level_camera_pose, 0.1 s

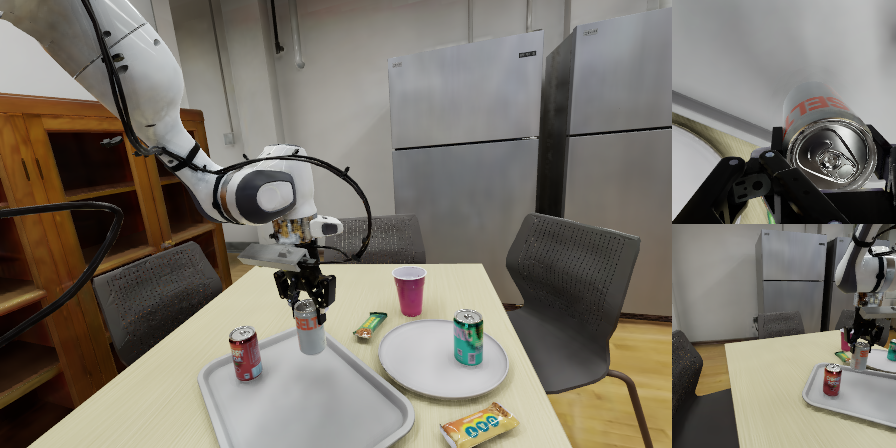R -89 339 614, 1 100 0, -85 1 52, 59. Camera 474, -2 23 97, 100 10 0
R478585404501600500415501552059

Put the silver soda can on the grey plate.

R493585402501600500414501552030
